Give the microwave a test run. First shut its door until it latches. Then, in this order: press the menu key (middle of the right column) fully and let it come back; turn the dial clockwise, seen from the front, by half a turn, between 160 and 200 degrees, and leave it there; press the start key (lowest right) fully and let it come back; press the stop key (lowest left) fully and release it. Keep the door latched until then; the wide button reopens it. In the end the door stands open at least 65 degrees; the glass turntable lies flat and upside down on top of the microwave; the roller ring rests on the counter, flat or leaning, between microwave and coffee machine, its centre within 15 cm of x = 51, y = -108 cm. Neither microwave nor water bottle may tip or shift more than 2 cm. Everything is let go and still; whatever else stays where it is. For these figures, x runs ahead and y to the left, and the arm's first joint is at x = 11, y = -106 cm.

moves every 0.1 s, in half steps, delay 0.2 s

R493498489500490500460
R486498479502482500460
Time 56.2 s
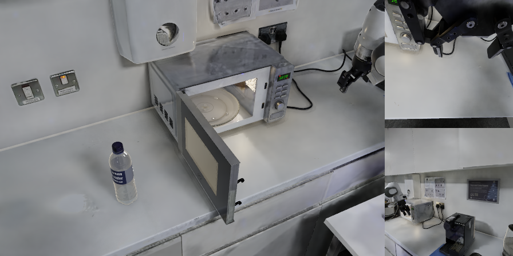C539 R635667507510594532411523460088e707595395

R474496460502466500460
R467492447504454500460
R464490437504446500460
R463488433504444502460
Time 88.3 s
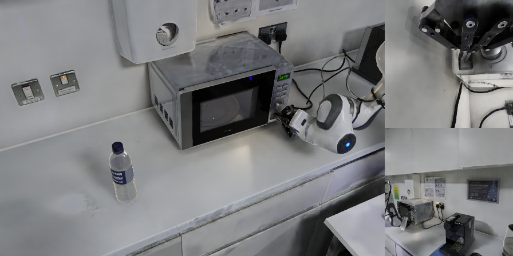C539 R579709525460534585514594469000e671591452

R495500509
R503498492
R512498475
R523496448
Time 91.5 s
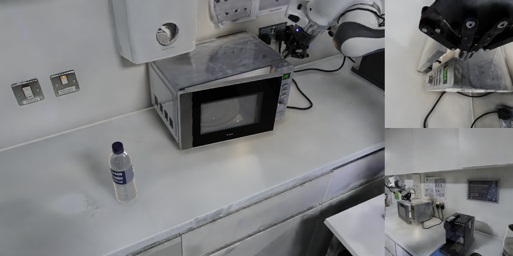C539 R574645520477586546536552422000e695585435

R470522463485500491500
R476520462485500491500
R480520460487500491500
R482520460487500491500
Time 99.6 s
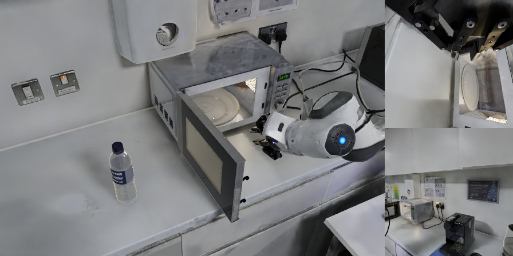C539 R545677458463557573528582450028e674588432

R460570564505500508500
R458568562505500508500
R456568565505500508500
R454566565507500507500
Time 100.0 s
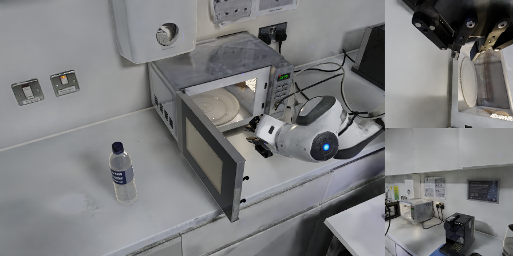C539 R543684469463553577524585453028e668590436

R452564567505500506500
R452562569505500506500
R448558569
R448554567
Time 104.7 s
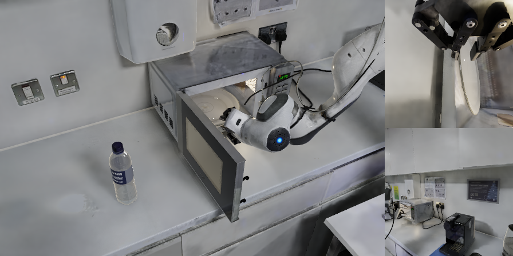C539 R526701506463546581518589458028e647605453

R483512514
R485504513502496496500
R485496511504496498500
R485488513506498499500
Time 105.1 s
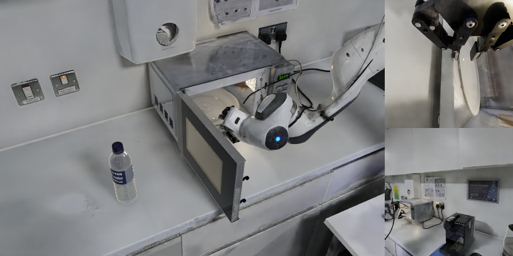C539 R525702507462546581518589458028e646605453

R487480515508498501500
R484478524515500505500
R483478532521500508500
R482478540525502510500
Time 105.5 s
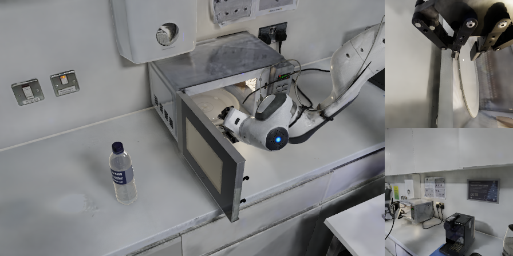C539 R525701507461544581519590460028e646605453

R482482546525504512500
R480488544521504510500
R478492540517504508500
R476494541515506507500
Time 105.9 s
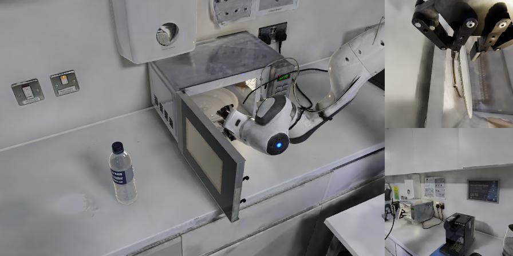C539 R523699510458534584515594470028e645606453

R476490545515506507500
R476488545513506505500
R476486547513506505500
R476484545511506505500
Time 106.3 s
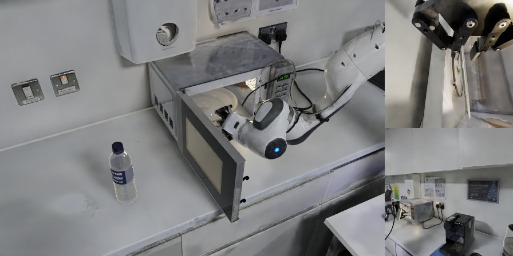C539 R522700513457530585514595473028e643608454

R476482543511504505500
R479482536509504505500
R483482532507504505500
R484484526506504503500
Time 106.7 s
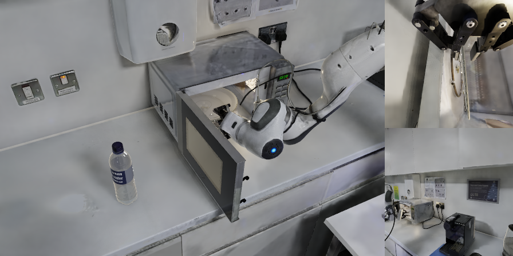C539 R520700516457527586513596476028e642610455

R486484523506504503500
R486484523506504503472
R488484521506504503472
R490486519504504502475
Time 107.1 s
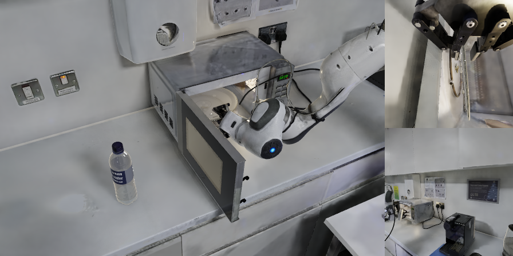C539 R520700517457527586512596476025e641611455

R493492513502504502484
R500496504502502500490
R501494506502502500490
R501494506502502500490
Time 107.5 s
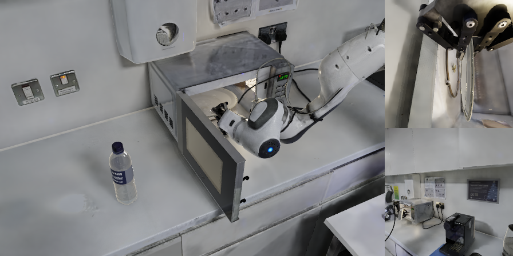C539 R519699518458525587511597478010e640611455

R501494506
R501494506
R501494506
R501494506
R504484498506502503490
R509472489513502505490
R514460483517502508490
R518450474521502510490
R515456472517500508490
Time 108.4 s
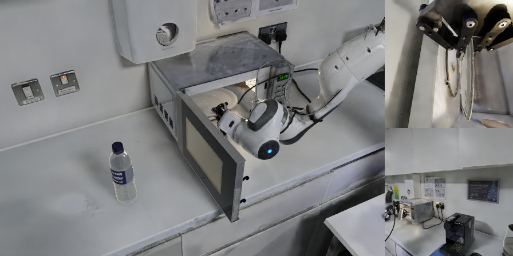C539 R519698518459522588510598480010e640612455

R514464475511498505490
R514472477506496503490
R514474483506496503490
R515474485506496503490
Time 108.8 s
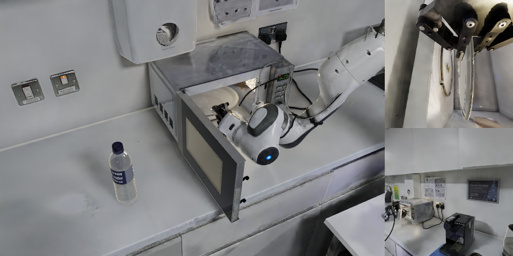C539 R519696517459517590507599485011e639612454

R514474483504498502490
R514476483
R513478485
R511484491
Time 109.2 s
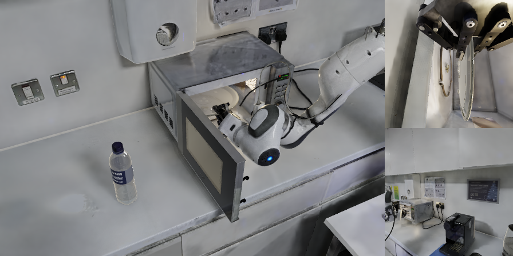C539 R519695516458515590507599487011e640611453

R508492497
R504502502
R500506504
R498508504
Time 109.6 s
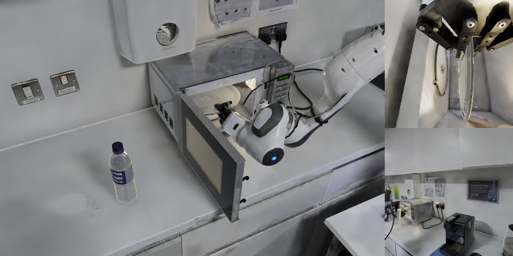C539 R521691514457514589506599488011e642609452

R496508502
R496506500
R494506501
R494506501
R494506501
R494506501
R494504501
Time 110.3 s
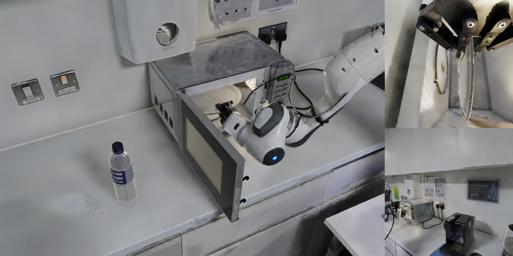C539 R522692515458514590506599488011e642608452

R494504501
R494502501
R494500501
R496500500
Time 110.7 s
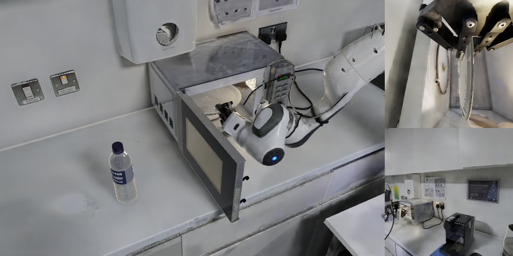C539 R522692515458514590506599487011e642609452

hold
R500494498509496491490
R502490496517494484490
R505482493528492473490
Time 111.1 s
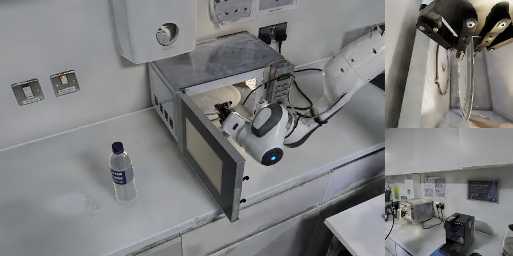C539 R521692515458514590506599487011e641609452

R507474493537490468490
R515470489543488464490
R521470484547488463490
R537474462537490470490
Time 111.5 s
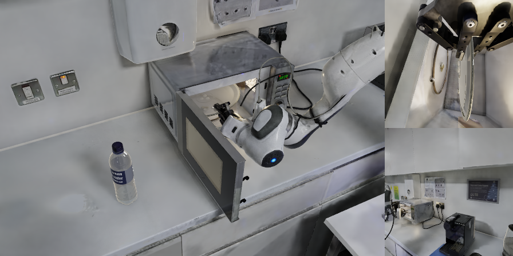C539 R520691514456509590520598500011e641609451

R549476441526490479490
R559476424517490488490
R566472415513490493490
R572468413510490495490
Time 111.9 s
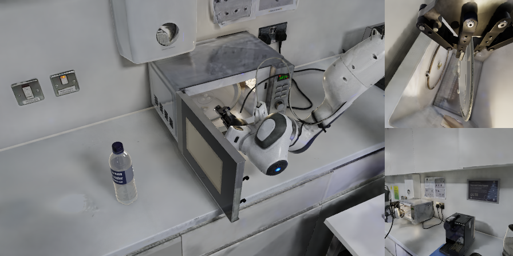C539 R522690509454503589530595512011e641608449

R576470410508490495490
R576470410504492496490
R575470406500492496490
R578464410496492496490
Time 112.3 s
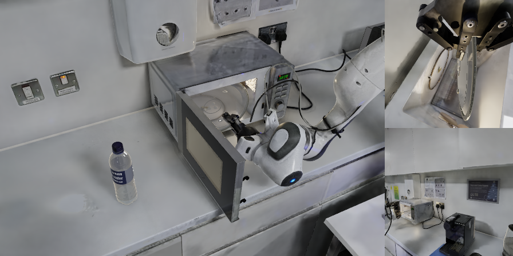C539 R529689496451502587533593517010e646603444

R578460414493492495490
R580454418489492491490
R580452418487492487490
R585452423485494485490
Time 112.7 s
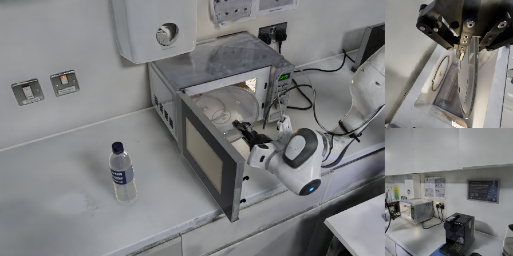C539 R536688485449505586534593515010e652598440

R588450429482494484490
R588450433482494482490
R588450433480494482490
R587442441476494478490
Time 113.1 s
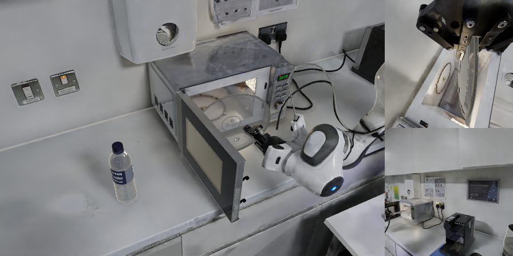C539 R543683472448517584540592506010e664592435

R586438449469494475490
R577430466465494471490
R571426481463496471490
R564426494461496472490
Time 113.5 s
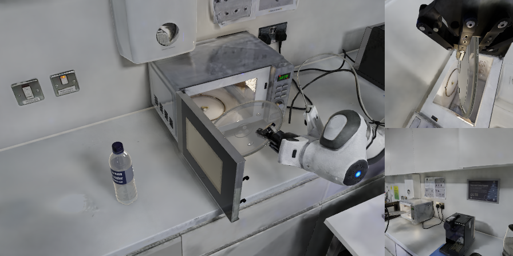C539 R553677462451538578552585491010e681587430

R558428498459496472490
R554434497459496472490
R548434493457494472490
R532436495459494470490
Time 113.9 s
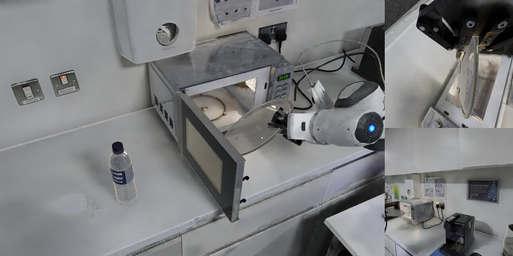C539 R561669460461562568565571472010e694585429

R520436500463494467490
R507438509466494465490
R498442516466494463490
R488446519464494463490
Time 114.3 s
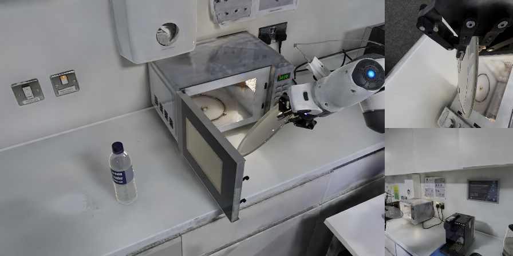C539 R566661460473581552576552460010e700585430

R478450522462492463490
R472456521465492469490
R468462519467492475490
R471474515482478480490
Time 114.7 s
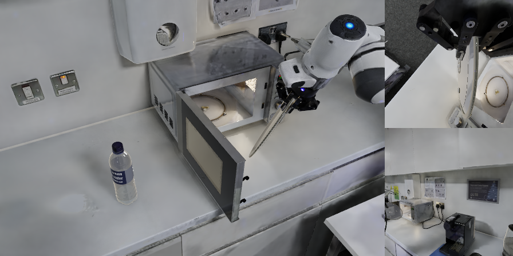C539 R567655462486591538584531455010e696585432

R475482510492462481490
R482488506500432478490
R486490503503410474491
R490490503505394471492
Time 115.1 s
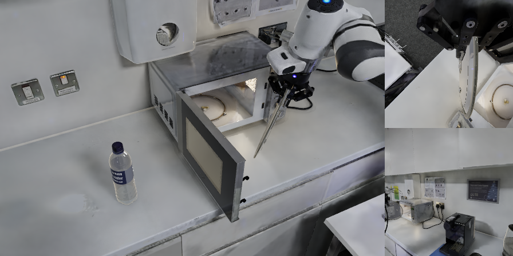C539 R565653463493596528594515469009e689585434

R492490505505388469492
R495490507507384467492
R495490507507382467492
R495488507507382467492
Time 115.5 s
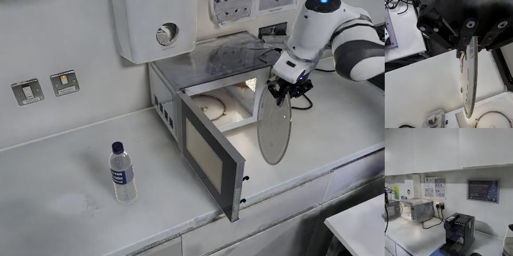C539 R564653463494596527597499525009e688585435

R493488509507382467492
R495488509505400473492
R495490509504418478492
R503486510511444487492
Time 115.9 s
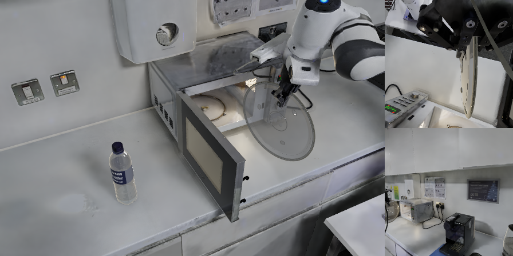C539 R564652463494596527565483574009e688585435

R511482511519462492492
R525476512530470497492
R539472512538472500492
R551472509544472502492
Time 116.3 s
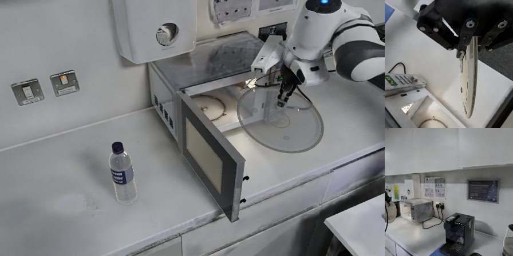C539 R564652463493595530545476586009e689585435

R557472507546472502492
R553474505549472503492
R549478505549472503492e584502498
R541482504549474505492e576504499
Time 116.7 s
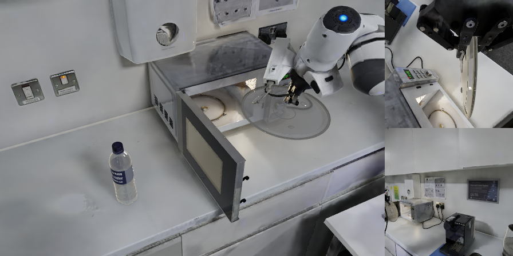C539 R570648464490586551530454583009e696585433

R536486501549474507492
R530490499549476507492
R528490497551476507492
R524490494551478507492
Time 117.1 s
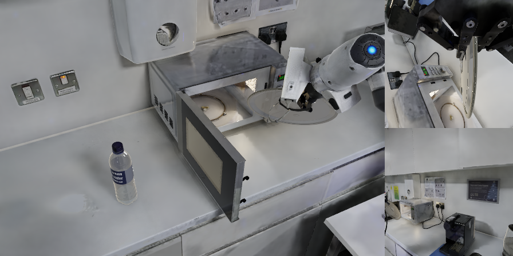C539 R575647463484571568520435573009e704585432

R521490492553478509492
R521488492553478507492
R524486496553480507492
R526484499555482505492
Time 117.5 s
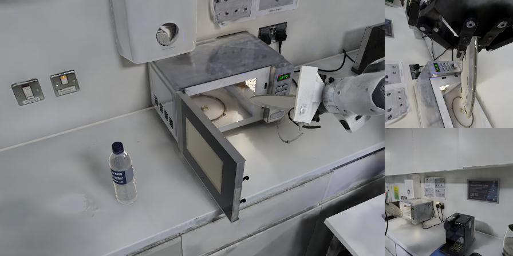C539 R577647462477555580515421559009e708585431

R528480503557484505492
R527476509559484502492
R525474512559484502492
R522472518559486502492
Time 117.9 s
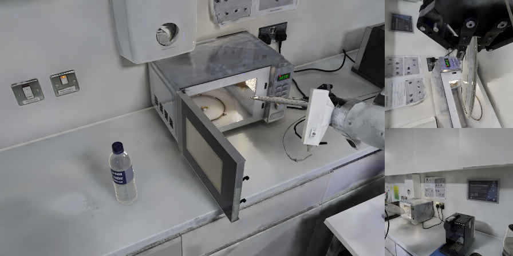C539 R579647460469535588511409539009e709586429

R522472522558486500492
R518472524560488500492
R516474525560490500492
R514476523556492501492
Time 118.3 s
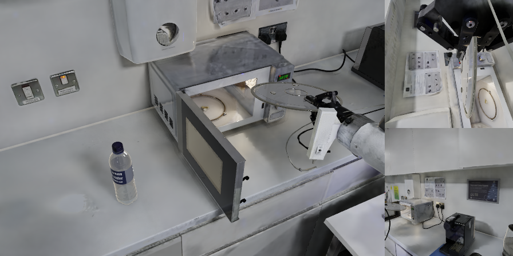C539 R581645461461509592508401512009e709586427

R512480519550494499492
R507484513536496501492
R505486510524496502492
R505486508514498503492
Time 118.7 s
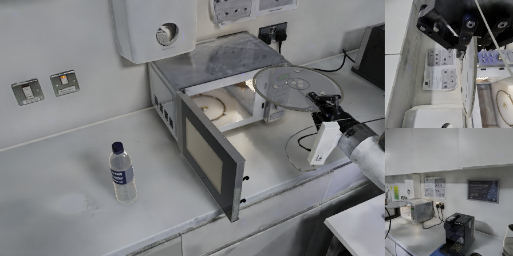C539 R582644463459489590507401491009e708586426

R505484508512498501492
R507482507510500501492
R507482507510500501492
R507486507508500501492
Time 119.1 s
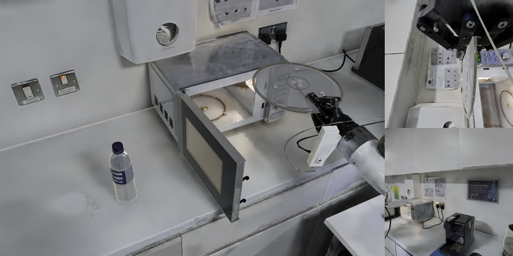C539 R582644463458486590507401488009e706586426

R507490505506500501492
R506494503
R506496501
R504496500
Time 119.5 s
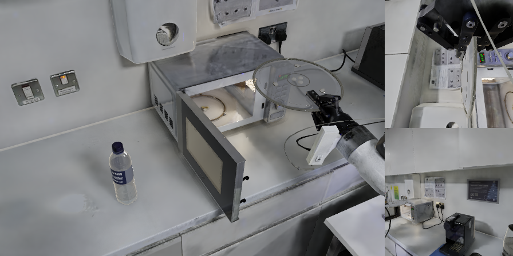C539 R582643464458483589507401485009e706586425

R502496500
hold
hold
hold
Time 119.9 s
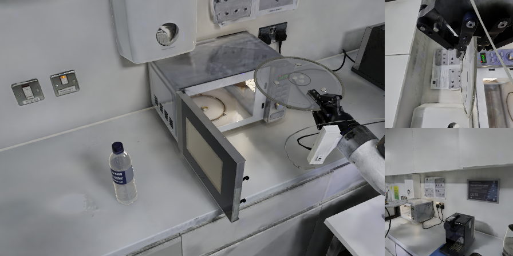C539 R583642464458482589508402484009e707586425

R498504500
R498504500
R498504500
R498504500
hold
R489504515
R481504532
R467506557496498498492
R457510576494500497492
R450512589491500495492
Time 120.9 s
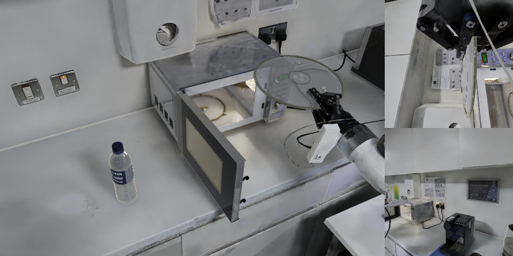C539 R582641466458481589508402483009e707586425

R447512592492502497492
R440512588492500497492
R436512587492500497492
R434514587492500497492
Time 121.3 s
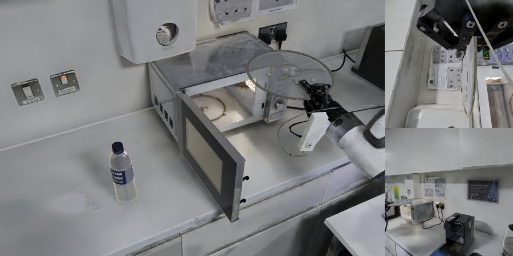C539 R577642479458484589507401485009e704585426

R434514587492500497492
R434514589492500497492
R432514589490500497492
R432514591490500497492
